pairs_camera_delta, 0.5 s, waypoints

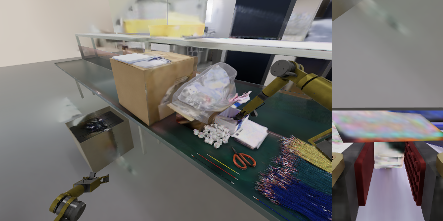R 407 56 799, -31 62 72, -73 33 -60, 22. L -416 421 865, 0 18 98, 100 -4 1, 83. Base. Camera 533, -1 -85 -53

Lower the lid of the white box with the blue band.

R: position x=-1 y=+1 z=+1 rotation rx=-0.5 ry=+0.0 rz=-0.5 grip=+11 | L: position x=+0 y=+0 z=+0 | base forward=+0 left=+0 turn_left=+0.0
